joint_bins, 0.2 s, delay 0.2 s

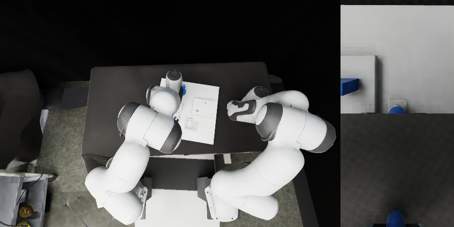R joints -26 28 5 -138 -12 166 45, 451 -405 27, 0 0 -100, -17 -99 0, 15. L joints -40 39 15 -115 -21 152 -44, 540 12 33, 0 0 -100, 98 -18 0, 27. Camera 48 29 1173, 32 0 -95, 0 -100 0

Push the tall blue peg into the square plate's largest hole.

126 123 130 126 129 125 127 0 126 124 130 126 129 125 127 88
